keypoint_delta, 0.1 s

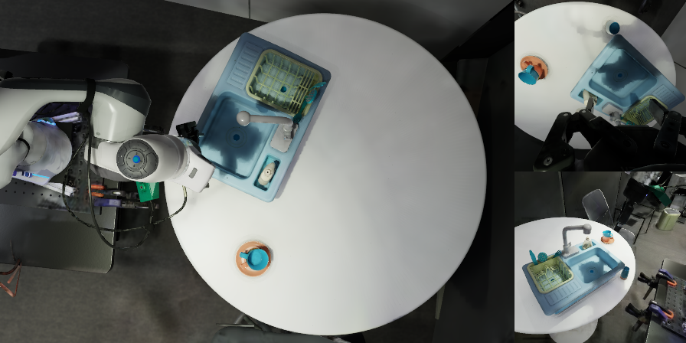R -122 1240 131, 24 96 13, -21 -7 97, 84. Camera 1516, 0 100 7, 100 0 0

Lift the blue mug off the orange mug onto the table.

R507507488496500499499500499
